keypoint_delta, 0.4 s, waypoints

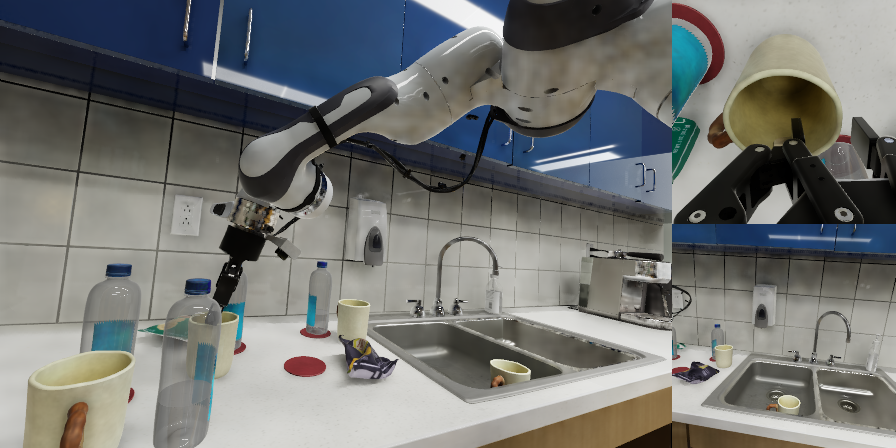R -213 152 511, -27 96 -5, 32 4 -95, 40. Camera 271, -1 -6 100, 100 -8 0

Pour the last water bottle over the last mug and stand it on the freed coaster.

R557463487462484469463480479
